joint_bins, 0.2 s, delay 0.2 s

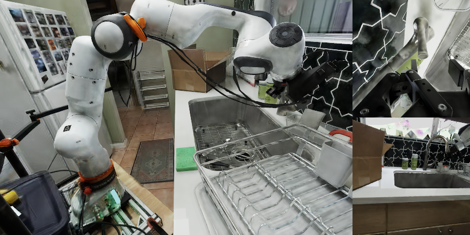R joints -32 23 -13 -91 62 130 -143, 654 -437 425, 74 13 -66, -63 48 -61, 50. Camera -113 -626 683, 60 67 -44, 70 -70 -11

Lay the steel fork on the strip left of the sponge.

134 116 125 113 110 131 159 144
